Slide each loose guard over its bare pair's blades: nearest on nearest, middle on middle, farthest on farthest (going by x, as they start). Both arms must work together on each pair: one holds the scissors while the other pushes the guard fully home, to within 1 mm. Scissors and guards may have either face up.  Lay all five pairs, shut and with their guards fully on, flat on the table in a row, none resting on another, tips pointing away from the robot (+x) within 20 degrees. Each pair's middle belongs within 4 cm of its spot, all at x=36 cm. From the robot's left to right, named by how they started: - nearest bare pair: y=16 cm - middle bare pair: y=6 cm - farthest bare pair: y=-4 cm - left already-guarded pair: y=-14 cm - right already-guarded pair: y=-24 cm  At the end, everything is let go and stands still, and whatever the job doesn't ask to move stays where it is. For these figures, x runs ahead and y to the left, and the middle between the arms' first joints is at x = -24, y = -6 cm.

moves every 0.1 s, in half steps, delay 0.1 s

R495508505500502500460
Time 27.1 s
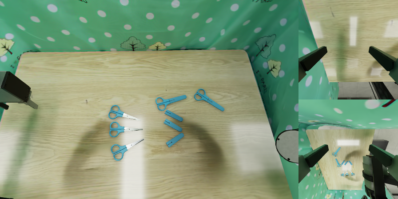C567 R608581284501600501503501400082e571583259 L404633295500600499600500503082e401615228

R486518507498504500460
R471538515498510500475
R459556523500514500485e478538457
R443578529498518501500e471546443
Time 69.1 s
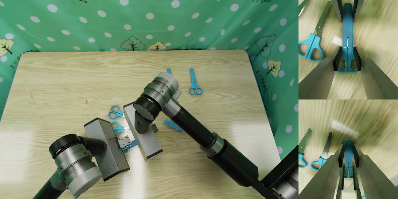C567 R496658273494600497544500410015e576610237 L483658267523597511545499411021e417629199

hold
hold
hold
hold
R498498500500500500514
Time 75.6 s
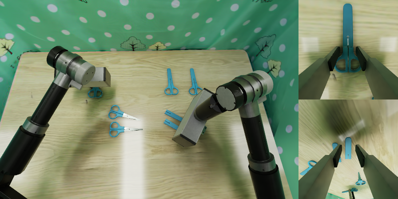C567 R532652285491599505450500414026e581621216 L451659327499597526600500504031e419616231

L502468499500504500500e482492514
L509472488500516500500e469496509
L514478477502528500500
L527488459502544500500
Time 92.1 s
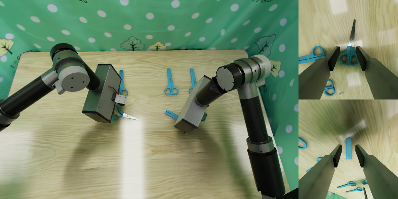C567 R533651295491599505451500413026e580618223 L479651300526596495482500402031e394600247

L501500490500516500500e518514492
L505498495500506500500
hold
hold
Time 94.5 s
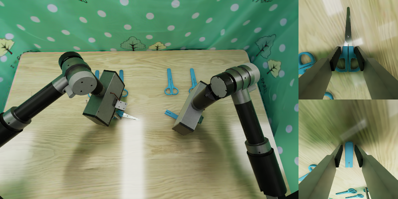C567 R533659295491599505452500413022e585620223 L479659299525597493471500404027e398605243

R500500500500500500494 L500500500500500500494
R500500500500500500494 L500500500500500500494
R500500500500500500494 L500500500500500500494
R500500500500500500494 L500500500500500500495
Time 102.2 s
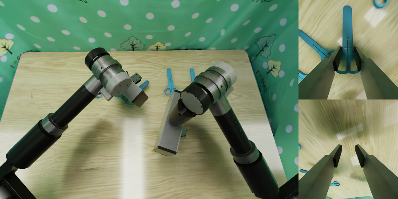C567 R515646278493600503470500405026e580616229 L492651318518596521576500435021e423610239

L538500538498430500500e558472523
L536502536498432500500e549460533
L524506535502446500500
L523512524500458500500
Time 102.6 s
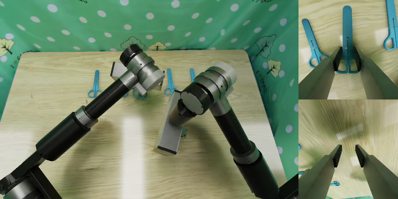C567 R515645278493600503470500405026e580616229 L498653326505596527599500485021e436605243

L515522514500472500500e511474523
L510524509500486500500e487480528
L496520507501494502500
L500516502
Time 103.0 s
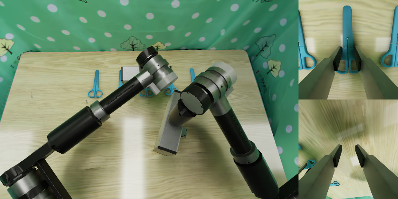C567 R515646278493600503470500405026e580616228 L501657329500596527600499503021e440600246

Re492500492 L500512500e482490516
Re492500492 L500506500e478486521
L495500503
hold
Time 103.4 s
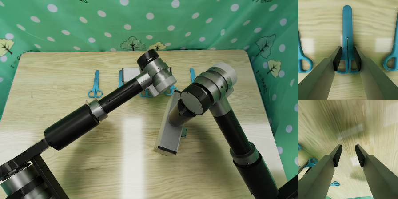C567 R515646278493600503470500405026e580616228 L502659329500596528600499504021e437599248

hold
hold
L500500500500500500514
L500500500500500500509
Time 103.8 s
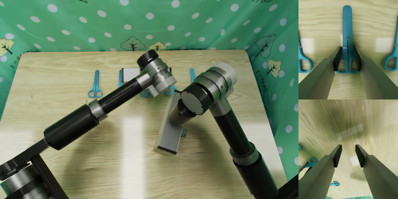C567 R515646278493600503470500405026e579616228 L502659329500596528600499504026e437599248

hold
hold
hold
L500494500
L500488500
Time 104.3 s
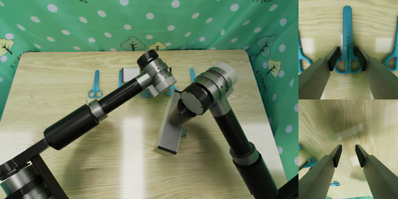C567 R515646278493600503470500405026e579616227 L502659329500596528600499504031e437599248

L499478498
L497468495
L488464481e475500508
L480464464e465510501
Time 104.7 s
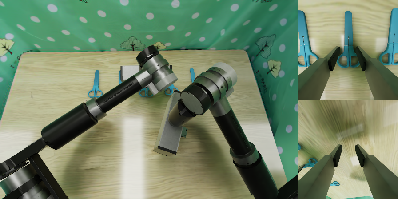C567 R515646278493600503470500405026e579616227 L501654327499596528600499504031e436599249

L469466445
L461468426
L464474431
L470478441
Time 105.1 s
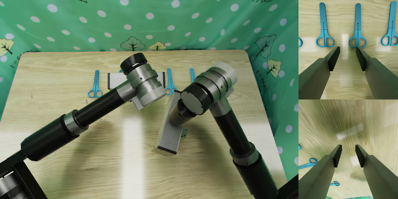C567 R515646278493600503470500405026e579616227 L494645315499596528600500504031e427604246

L481486462
L490494481e502514484
L496496491e507510487
hold
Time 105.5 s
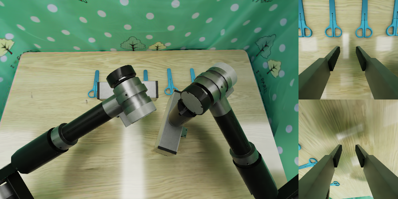C567 R515646278493600503470500405026e579616227 L489643308499596528600500504031e424608242

hold
hold
hold
hold
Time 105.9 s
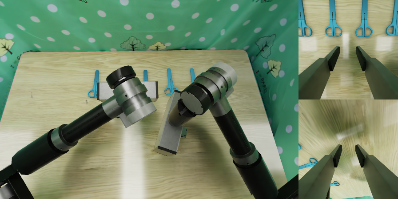C567 R515646278493600503470500405026e579616227 L489643308499596528600500504031e424609241

hold
hold
hold
hold
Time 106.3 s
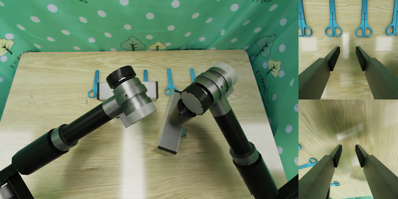C567 R515646278493600503470500405026e579616227 L489643308499596528600500504031e424609241

hold
hold
hold
hold
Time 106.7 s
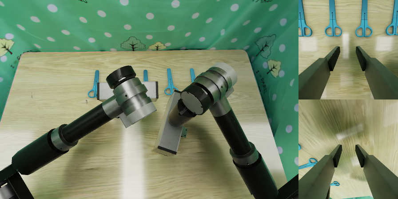C567 R515646278493600503470500405026e579616227 L489643308499596528600500504031e424609241

done
